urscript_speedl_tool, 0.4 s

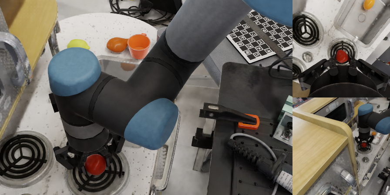R -104 727 381, 0 100 0, 93 -1 36, 40. Camera 775, 0 80 60, 100 0 0

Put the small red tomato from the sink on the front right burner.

speedl(in_tool([-0.007, 0.008, -0.067, 0.00, 0.00, 0.00]), a=5)
rq_move(1)
